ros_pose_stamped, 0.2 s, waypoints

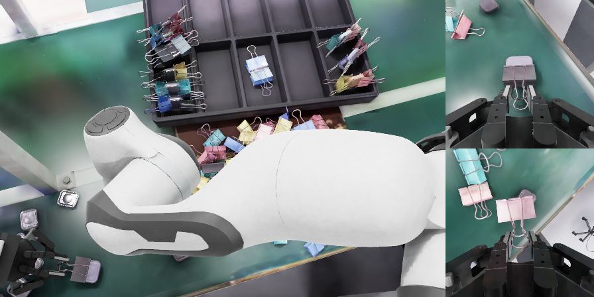R 322 185 121, -37 1 -93, -69 -67 27, 23. L 334 410 54, -22 -57 -79, -90 44 -6, 22. Camera 158 89 936, 36 -10 -93, -27 -96 0
right_pose: {position: {x: 0.3219, y: 0.1851, z: 0.1210}, orientation: {x: 0.898, y: -0.398, z: -0.175, w: 0.071}}
right_gripper: {position: 0.0234}
left_pose: {position: {x: 0.3342, y: 0.4096, z: 0.0539}, orientation: {x: 0.493, y: -0.808, z: 0.196, w: 0.257}}
left_gripper: {position: 0.0220}

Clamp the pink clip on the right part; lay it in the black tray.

right_pose: {position: {x: 0.3223, y: 0.1852, z: 0.1210}, orientation: {x: 0.902, y: -0.390, z: -0.174, w: 0.066}}
right_gripper: {position: 0.0002}
left_pose: {position: {x: 0.3341, y: 0.4100, z: 0.0539}, orientation: {x: 0.494, y: -0.808, z: 0.195, w: 0.256}}
left_gripper: {position: 0.0001}
